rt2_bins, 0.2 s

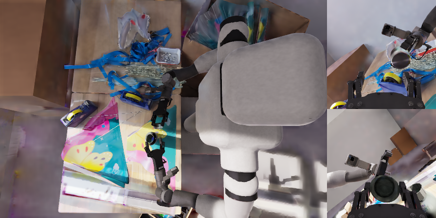R 254 39 286, 22 95 21, 80 -5 -60, 54. L 270 129 297, 22 -97 12, -80 -25 -54, 72. Camera 226 105 1126, 0 -17 -99, -100 -2 0

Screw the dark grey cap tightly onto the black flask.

0 131 132 133 134 134 127 210 125 124 128 128 127 121 0
